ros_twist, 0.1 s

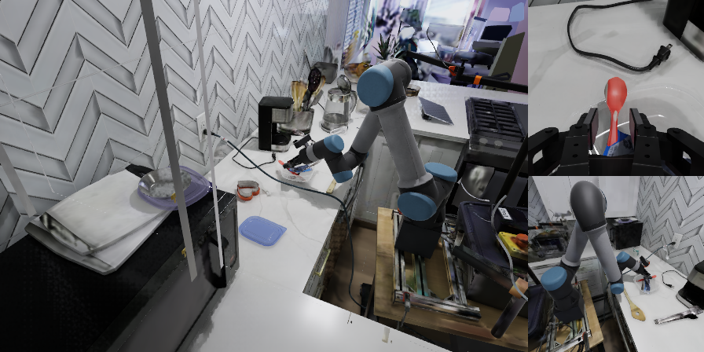R 600 -36 61, 74 -17 -65, -23 -97 0, 30. Camera 159 1153 875, 35 -74 -57, -90 -43 0

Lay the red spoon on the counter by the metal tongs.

twist: {linear: {x: 0.004, y: 0.001, z: 0.004}, angular: {x: 0.00, y: 0.00, z: 0.00}}
gripper: {position: 0.030}
